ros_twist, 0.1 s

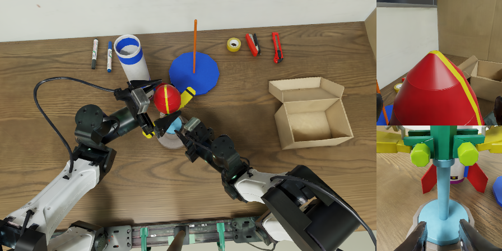R 300 -17 123, 70 67 -26, 69 -72 0, 26. L 331 12 280, 45 -89 1, -89 -45 -4, 91. Camera 54 -25 835, 34 -2 -94, -7 -100 0

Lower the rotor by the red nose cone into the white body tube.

right_twist: {linear: {x: 0.000, y: 0.000, z: 0.000}, angular: {x: 0.00, y: 0.00, z: 0.00}}
right_gripper: {position: 0.026}
left_twist: {linear: {x: 0.000, y: 0.000, z: 0.000}, angular: {x: 0.00, y: -0.01, z: -0.03}}
left_gripper: {position: 0.092}
